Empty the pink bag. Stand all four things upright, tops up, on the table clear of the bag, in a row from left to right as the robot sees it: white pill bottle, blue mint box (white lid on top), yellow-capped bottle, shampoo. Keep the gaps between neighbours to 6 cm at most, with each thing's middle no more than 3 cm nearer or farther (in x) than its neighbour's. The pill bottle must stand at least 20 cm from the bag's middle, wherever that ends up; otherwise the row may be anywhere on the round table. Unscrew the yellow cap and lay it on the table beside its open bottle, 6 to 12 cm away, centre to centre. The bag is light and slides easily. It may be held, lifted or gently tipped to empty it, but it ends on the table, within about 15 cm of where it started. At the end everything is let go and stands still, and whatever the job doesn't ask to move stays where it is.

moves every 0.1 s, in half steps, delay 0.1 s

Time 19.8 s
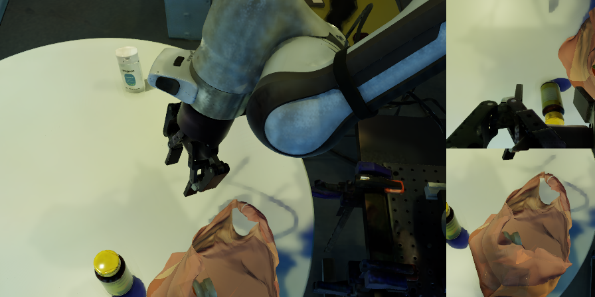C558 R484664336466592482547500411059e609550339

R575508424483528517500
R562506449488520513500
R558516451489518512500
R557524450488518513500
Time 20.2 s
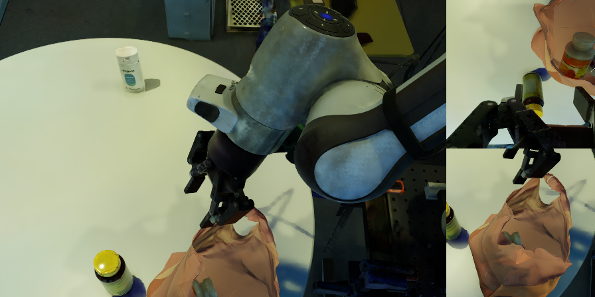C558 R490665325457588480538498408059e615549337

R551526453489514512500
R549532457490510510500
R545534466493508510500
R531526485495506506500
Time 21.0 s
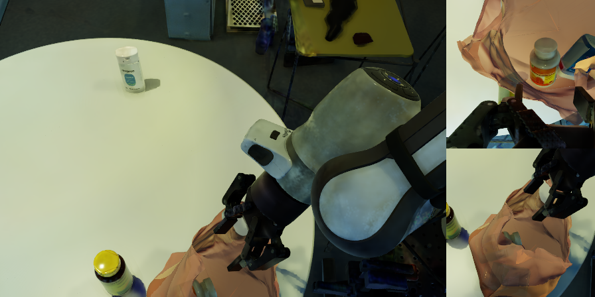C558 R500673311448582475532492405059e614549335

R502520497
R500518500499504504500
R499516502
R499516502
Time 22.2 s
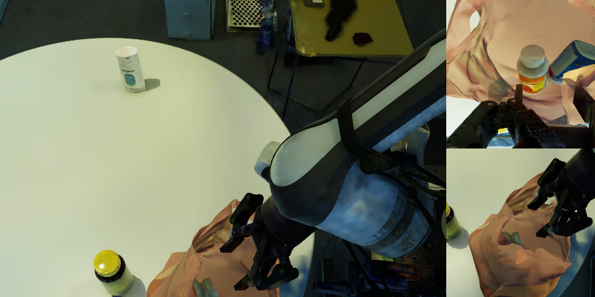C558 R502677307445579474531491406059e608550332

R501500513
R500500510
R499500504
hold
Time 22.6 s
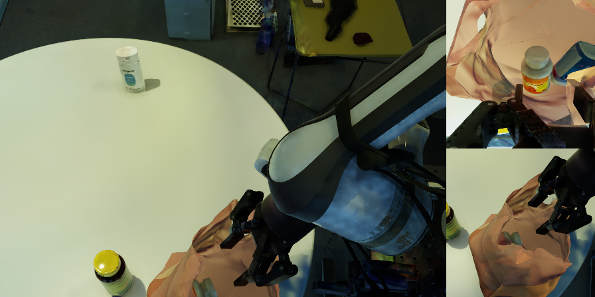C558 R502678309444579475530492405059e608550332

hold
hold
hold
hold
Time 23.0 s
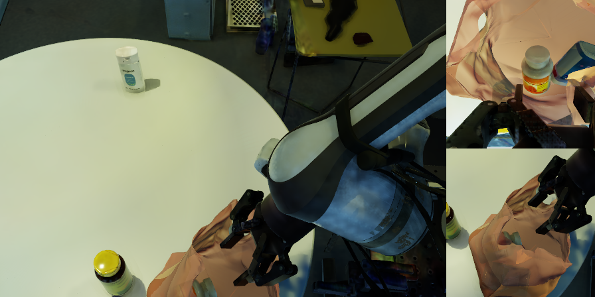C558 R502677308444579475531492405059e608550332

hold
R498512499
R494524498502498501500
R491536499503496502500
R486544499505494504500
R480548500505492504500
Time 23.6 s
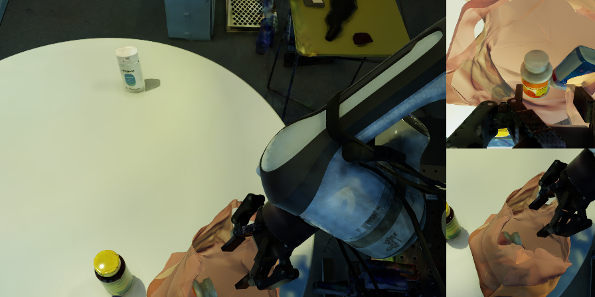C558 R502681308444580476531494405059e605551331

R477550498505490504500
R475552497505490504500
R475552494505492504500
R474552491504492505500
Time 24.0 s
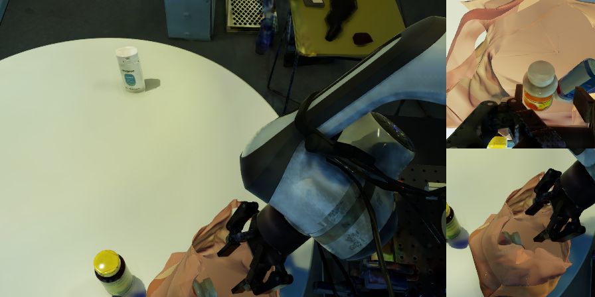C558 R500688308445580477535497406059e598553328

R473550490504492505500
R469550488502494504500
R467548488502494504500
R466546485
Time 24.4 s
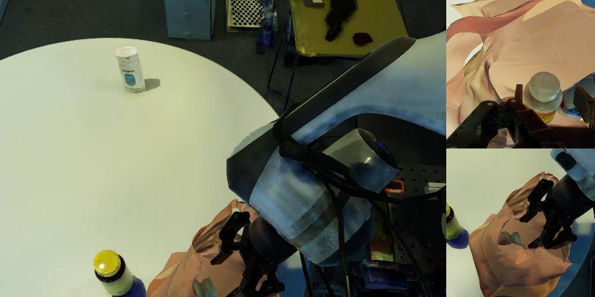C558 R497695307444580477537500407059e591557324

R465544484
R474530488
R480518493e486514475
R488508496e497506480
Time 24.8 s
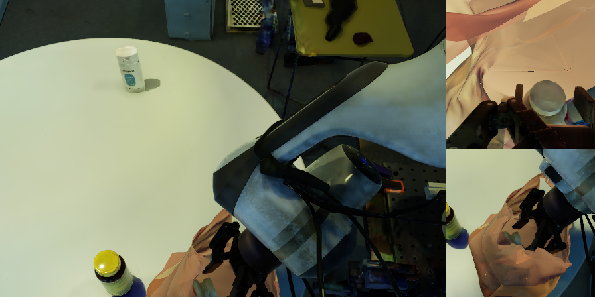C558 R494701306444580478538501408059e587560320

R494500495
R498498493
R498498493494500501500
R500500497494500501460
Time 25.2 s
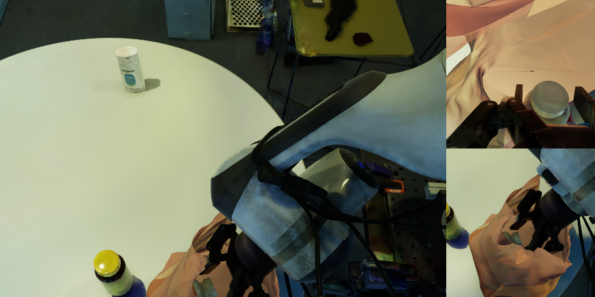C558 R493701305444579478538502408059e586560319

R501500498496500499460
R504502498498500499460
R506504499498500499460
R516496502498500496460
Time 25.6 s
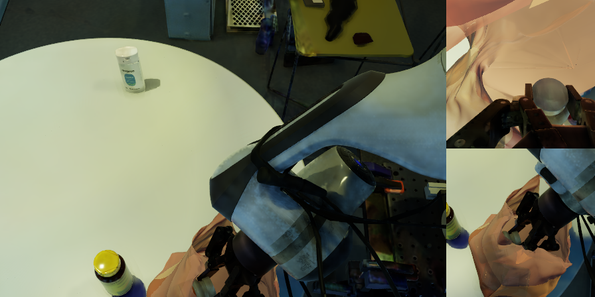C558 R492700305443579477538500408040e586560319

R525490503498500493460
R532482506498498493460
R540476507497500490490
R542470511497500490490
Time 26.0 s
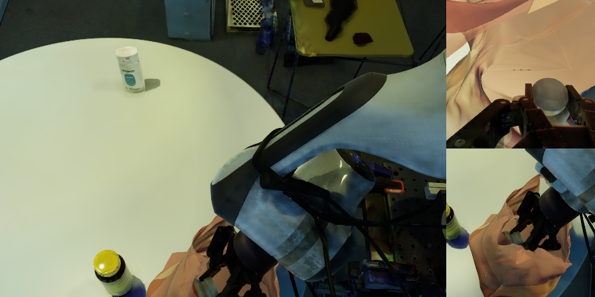C558 R494700305446580475539498408040e587560320

R542466513497500490490
R538462516498502493490
R534458515498502493490
R531456515498502493490
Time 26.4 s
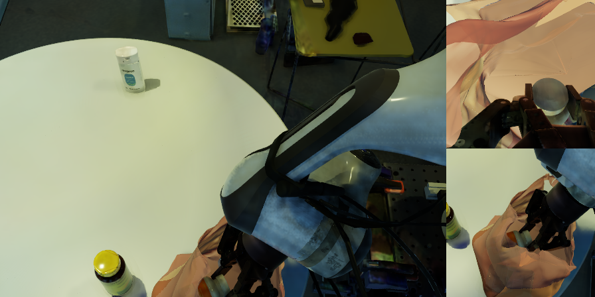C558 R499699306451583473539494408040e591557323

R529454514
R527454514498502496490
R527454517498502496490
R526456519496502495490
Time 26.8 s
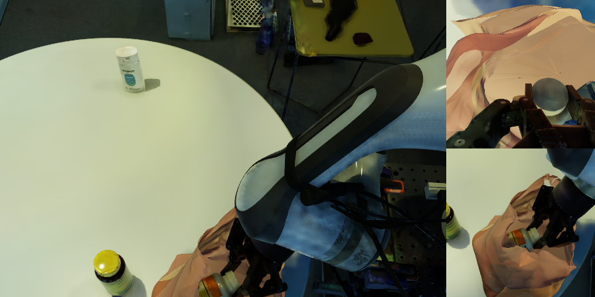C558 R503696307455584472539490409040e595555326

R523456519496502495490
R523456519496502495490
R523456517495502494490
R524456515495502494490
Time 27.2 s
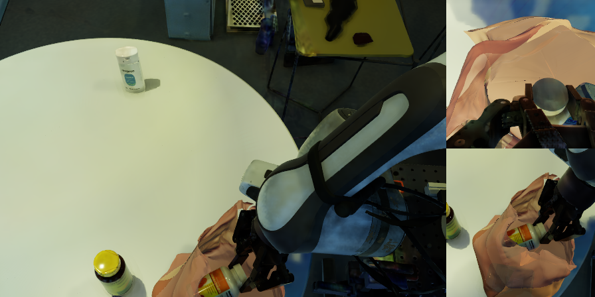C558 R506694309460587471539487409040e599553329

R525456513492502494490
R527456514492502494490
R525454516490502493490
R525452521490502493490
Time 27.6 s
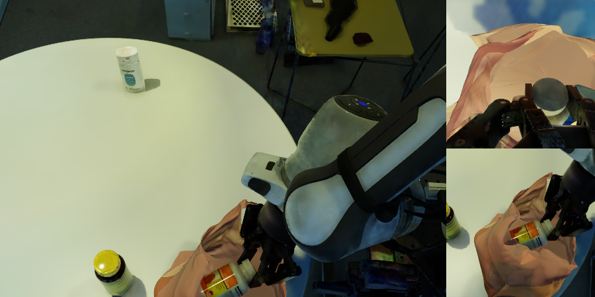C558 R510692310465589469538483409040e605551332

R523450522490502493490
R524448525490504490490
R527446524490504490490
R530444527489504487490
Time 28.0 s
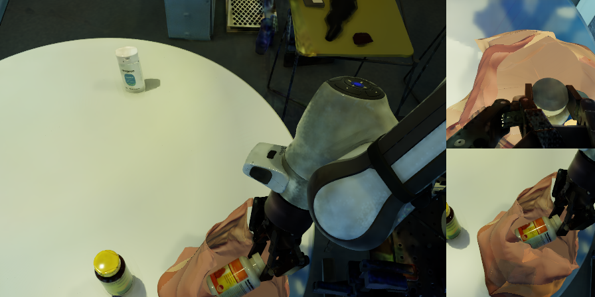C558 R515688312473590466536477410040e611549336

R532442528489502487490
R519450524492502494490
R506458519494504501490
R498466513496504505490
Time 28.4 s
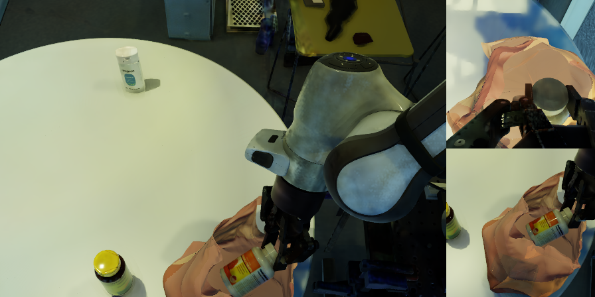C558 R520685315480591463534471411040e618549339

R494474508496502505490
R491476509498502506490
R489476509498502506490
R487476508498502506490
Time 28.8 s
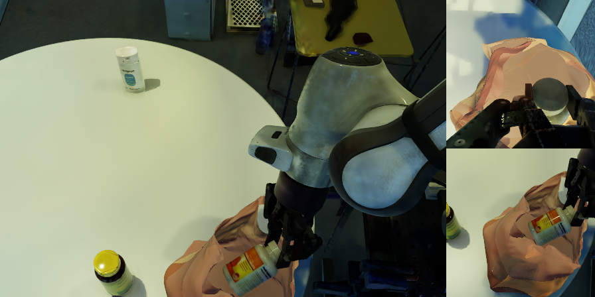C558 R520684315479590462533470411040e620549340

R491482506
R494488501
hold
R502502497
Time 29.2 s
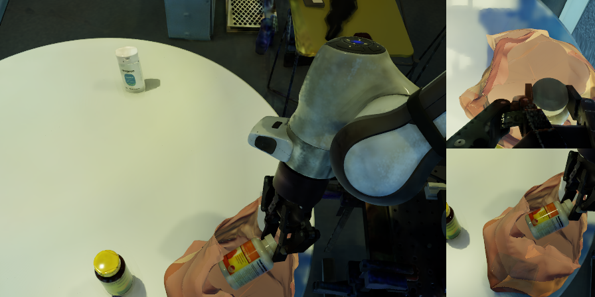C558 R519680316477589461533470410040e622548341

R502506497
R503506500
R499506502
R498504503
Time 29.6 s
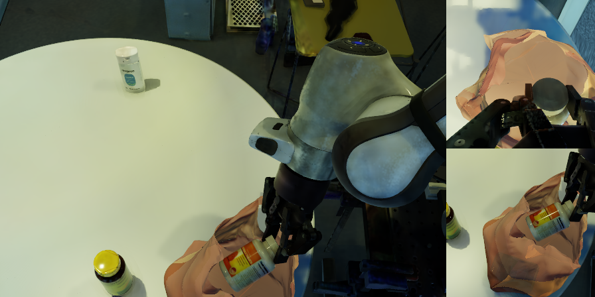C558 R519681315477589461533470411040e622548341

R498504503
R497504500
R497504500
R497504500
R512486511
R526466519
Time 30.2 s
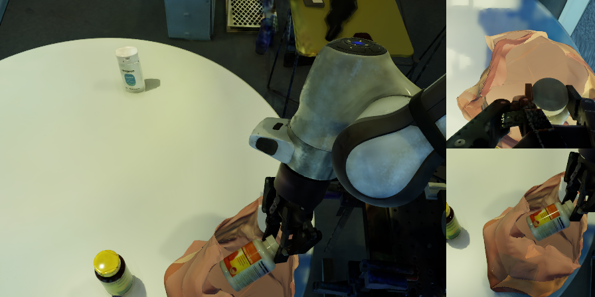C558 R519681316477590462534470411040e623548341

R531442532504498498490
R535418540505496496490
R529400546508492496490
R521390550511490495490
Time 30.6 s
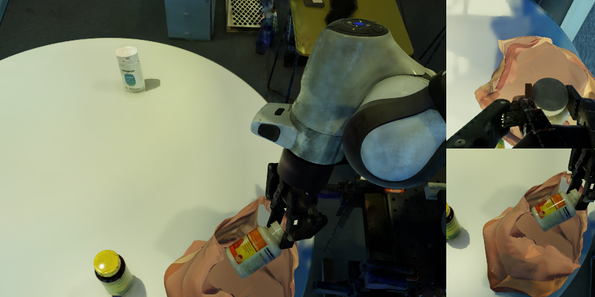C558 R522674322481591464537473411040e631549341

R507388555518488493490
R493390557521484491490
R477404558525482486490
R466418560528478486490
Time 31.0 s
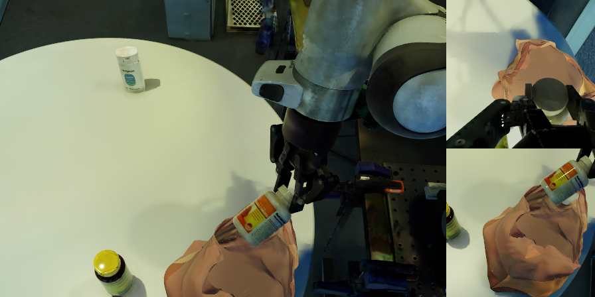C558 R523659331488595472546480413040e640550340

R450442558530476482490
R437464556533474479490
R425486552534472478490
R415502549535470476490
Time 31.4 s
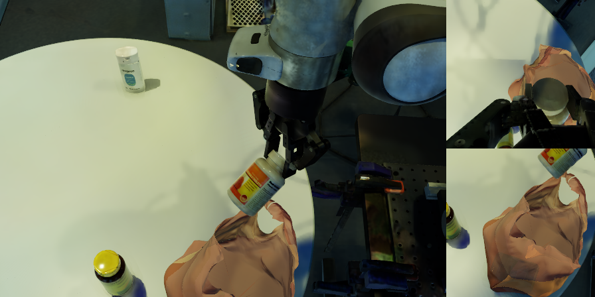C558 R518651340497599487556491418040e633549339

R409516547535470476490
R404522546534468478490
R401526544534468478490
R402528542534468478490
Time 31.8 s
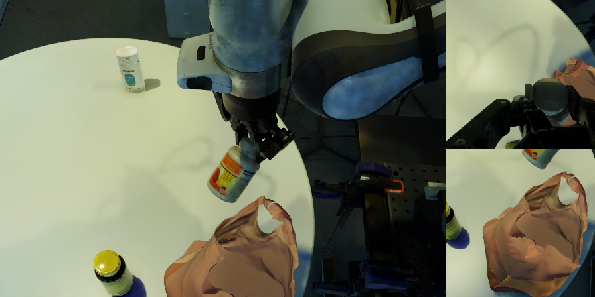C558 R508654347508600506568499427040e616549339

R400530541535468479490
R400532538534468480490
R400532536534466480490
R399532533535466479490
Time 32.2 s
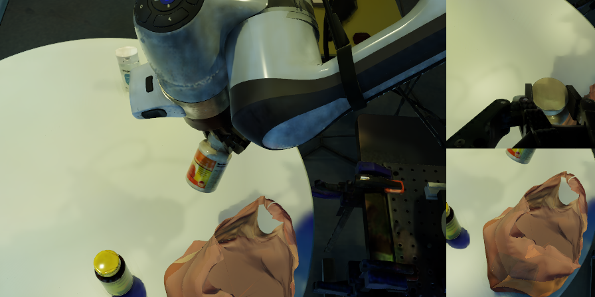C558 R496659355515596525580504440040e599553339

R397532529535466479490
R395534525537468480490
R393536524536468482490
R393536524537468480490
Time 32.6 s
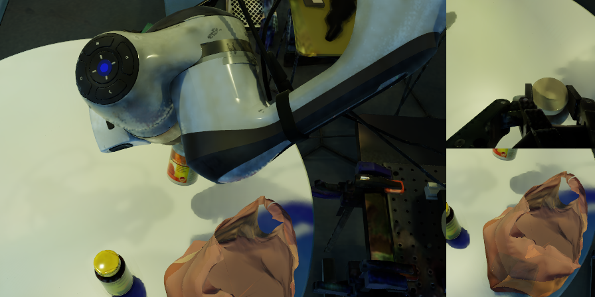C558 R484665360518588544589504455040e583560338

R391536520537468480490
R390536519537468483490
R411524509529478487490
R412524495527480487490
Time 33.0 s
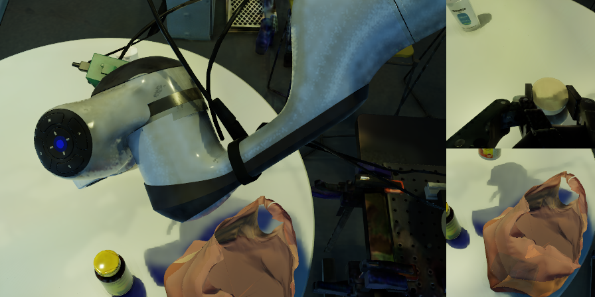C558 R471671364517578560596502471040e570570335

R410522484525480489490
R426512483520484493490
R428518477522486494490
R433520476519488494490
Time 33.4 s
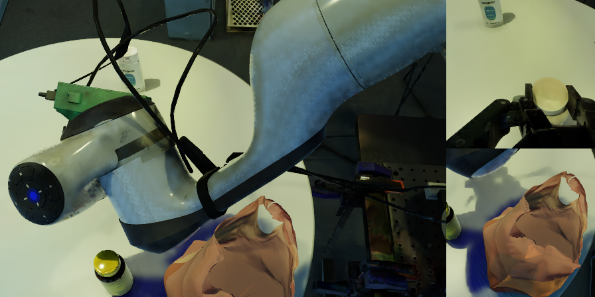C558 R462676363515572567598499479040e561579331

R442516477518490496490e457566471
R448518477515490496490
R453516476514492498490
R459514475511494498490
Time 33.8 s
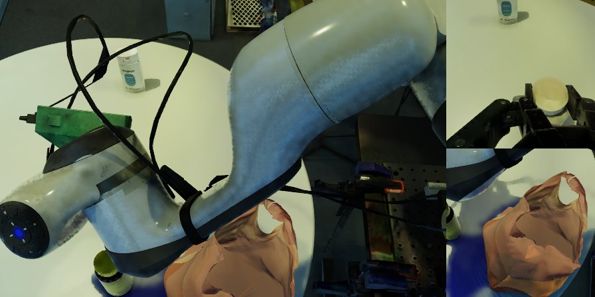C558 R456679361514568572599498484040e556586328

R467508478510494500490
R475508479508496499490
R481508481507498500490
R486510485507498500490
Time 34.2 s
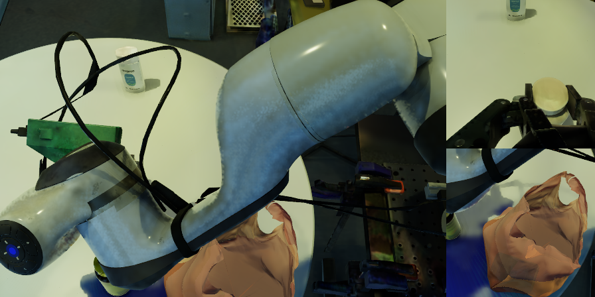C558 R453682360513567573599497485040e554590327

R486512485506498502490
R489512485506498502490
R489510485506498502490
R489504485506498502490
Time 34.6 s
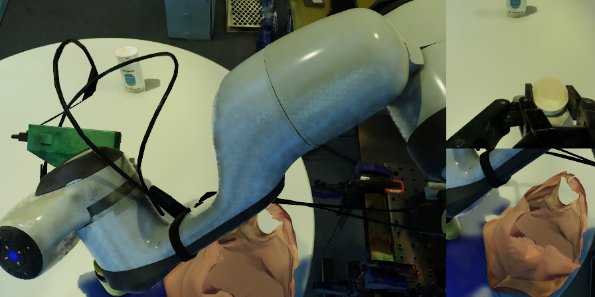C558 R453685360514566574599496485040e553592327

R486500485505498504490
R486496485505498504490
R487494483505498504490
R489496485505498504490
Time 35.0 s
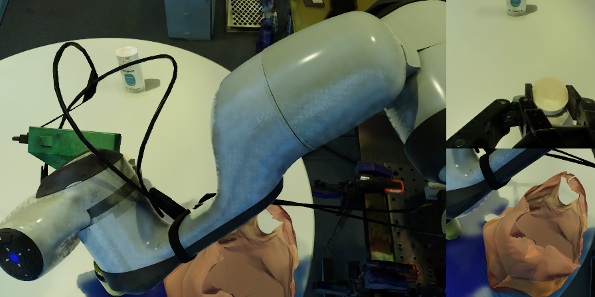C558 R453685360514566574599496485040e553593327

R489496485505498504490
R491496486
R494498491
R497498498
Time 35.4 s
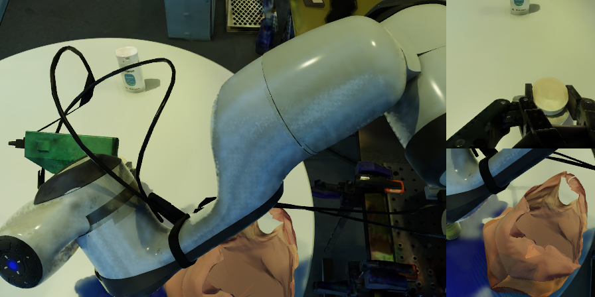C558 R452685358512566574599497487040e553593326

R499498504
R501498506
R501498506
hold
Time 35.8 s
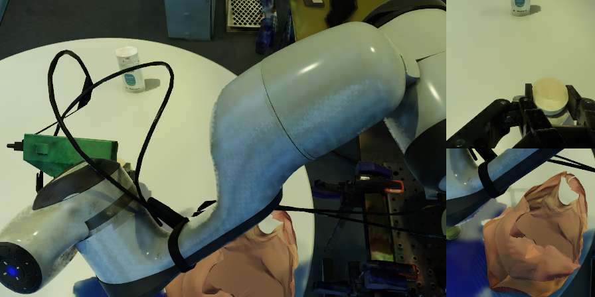C558 R451685358512565575599498486040e552594325

hold
hold
hold
R502500497500500500522
R501500498500500500522
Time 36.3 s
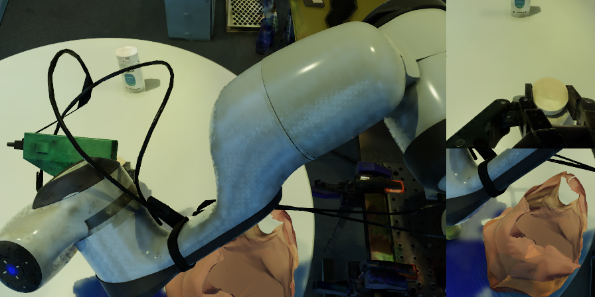C558 R451685358512565575599498486040e552594325

R500484480500500500522
R496468462500500500515
R506456445496506502505
R516452430492512504500
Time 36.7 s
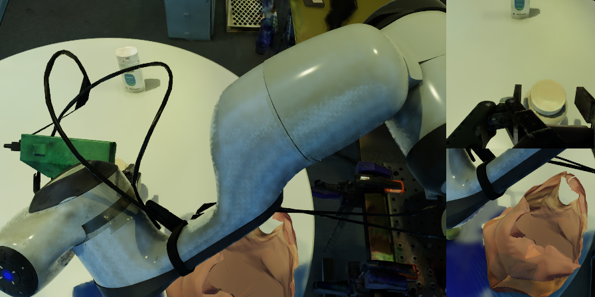C558 R451681355512564576599499485061e553593324

R542464432484522505500
R562474439479532509500
R578484451475538511494
R590488459473542513494
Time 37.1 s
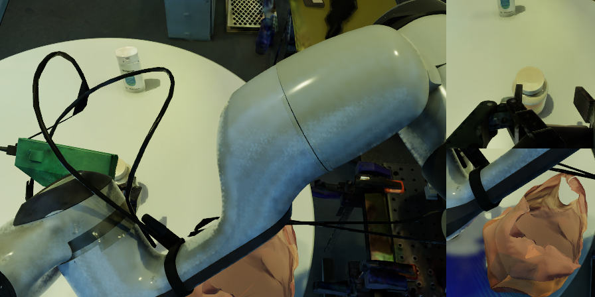C558 R456676346518568571596503473058e555590322

R599492463472542514491
R604494462472542514495
R609492463472544514492
R608492460471542516500
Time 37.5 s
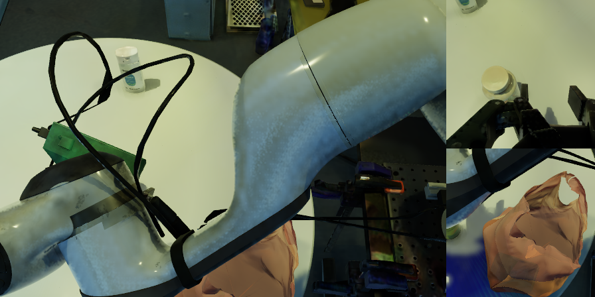C558 R467674341527576559588506452048e559583324

R607492459470542518493
R607494459471542519500
R604494460471540519494
R602494463474540518500
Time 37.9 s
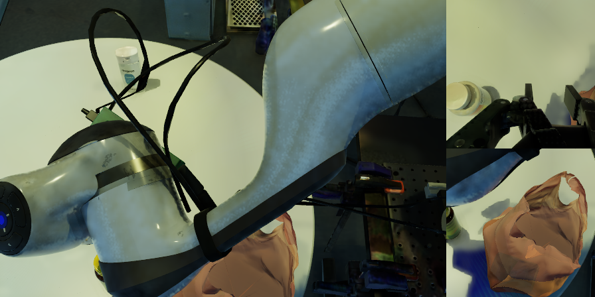C558 R479673335532584544575506434040e567573328

R592494466475536517500
R584494470478532516500
R562498476482522514500
R555498479483518513500
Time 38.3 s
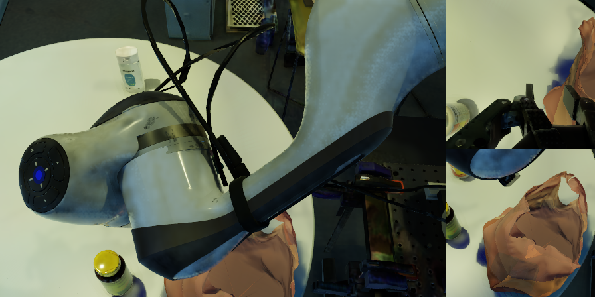C558 R489672332533589532563504422039e575566331

R548500478485516511500
R544500480485516511500
R539500481487514511500
R535500483487514511500
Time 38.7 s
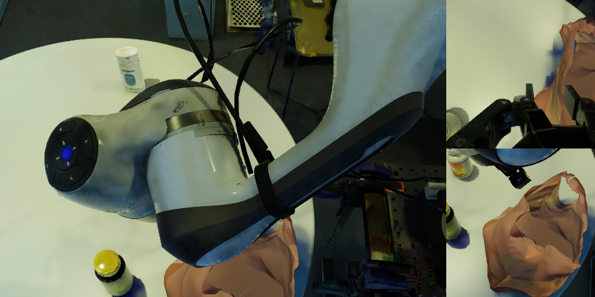C558 R494671330533591526557503418039e580562332

R535498483489512509500
R532498484489512509500
R532498484489512509500
R526500484489510509500
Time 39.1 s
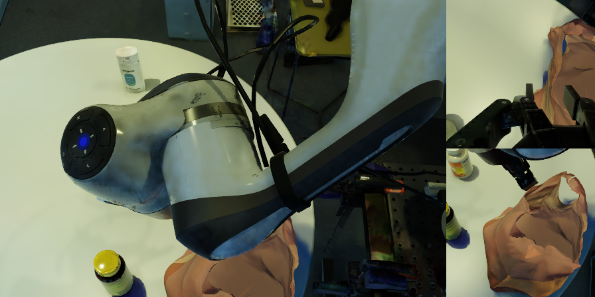C558 R497671328532592522553502415039e583560333

R521500488490508507500
R517500490492506507500
R511500491492504507500
R509502491492502507500
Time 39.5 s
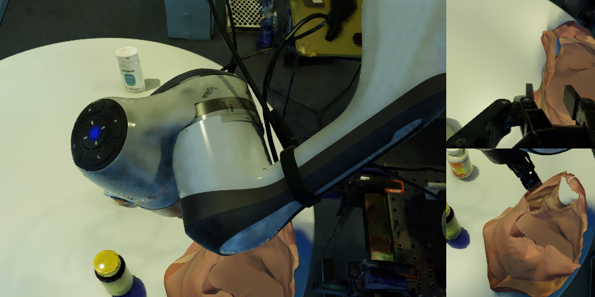C558 R499671328532593520551501414039e585558333

R509502491494502505500
R509500494495502504500
R507498498
R504498498
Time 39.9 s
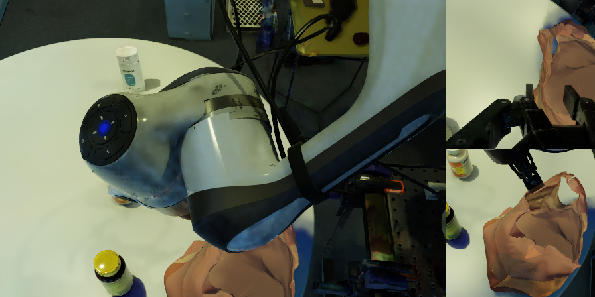C558 R500671327530594518550500413039e587558334

hold
hold
hold
hold
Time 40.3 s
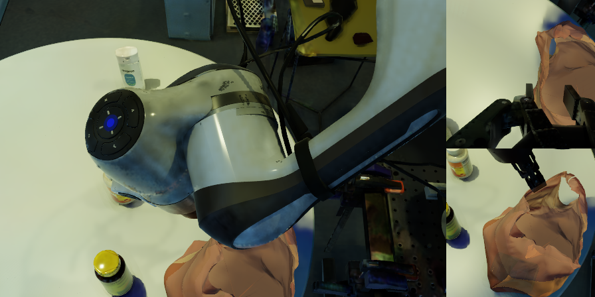C558 R500671327530594517550500413039e588557334

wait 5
R502522501
R508540503
R512556507
R516564509
R518562513500500500493
R515558516500500500493
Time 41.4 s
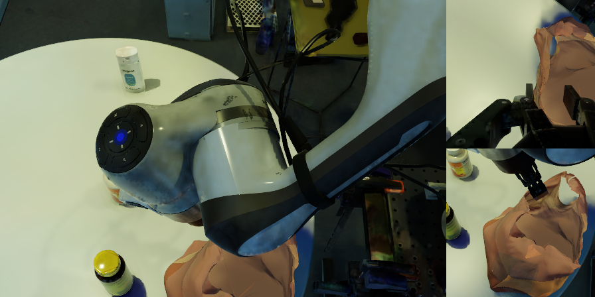C558 R502679327530594516550499413037e586558334

R511538515502500501495
R506520512
R500506510502500501468
R499500509503498502468
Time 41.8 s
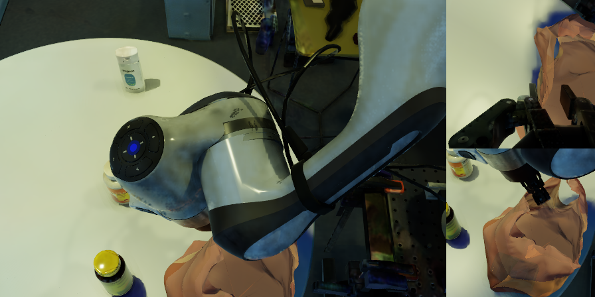C558 R504684327530594516550499413029e585559334

R499500509502498501471
R500500510503498500481
R503498512498498503490
R505498514492498507493
